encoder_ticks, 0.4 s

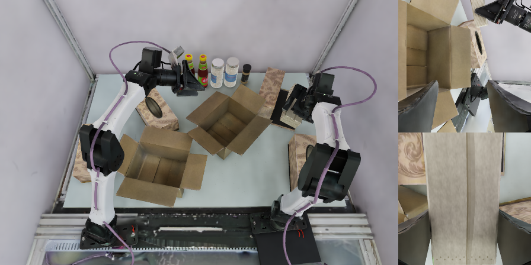R joints -22 91 74 -37 -7 15, 377 -425 171, 60 -11 -79, -47 -85 -24, 70. L joints -24 128 124 -31 53 -36, 436 -53 274, 13 -93 -33, -38 -36 85, 59. Camera -139 -14 951, 50 -3 -86, -8 -100 -1
1801,3080,2889,1632,1970,2214,70,1772,3501,3455,1697,2648,1641,59

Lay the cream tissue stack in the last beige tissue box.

1778,3117,2912,1660,1933,2185,64,1772,3501,3455,1697,2648,1641,60
